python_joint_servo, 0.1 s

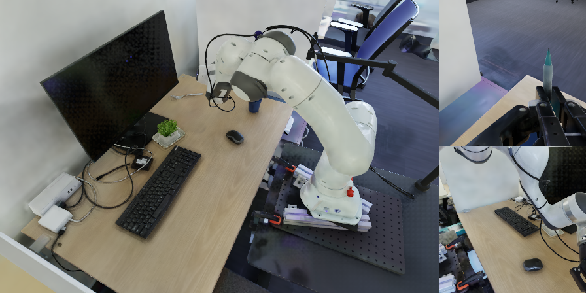R joints -2 57 -35 -90 -32 104 -51, 379 -473 153, -77 -52 -36, -57 82 3, 9. Camera 157 602 930, 26 -61 -75, -92 -39 0
arm.servo_j([-0.038, 0.987, -0.612, -1.576, -0.561, 1.813, -0.895])
arm.gripper.move(0.009)

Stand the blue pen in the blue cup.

arm.servo_j([-0.075, 1.066, -0.591, -1.491, -0.529, 1.822, -0.871])
arm.gripper.move(0.000)
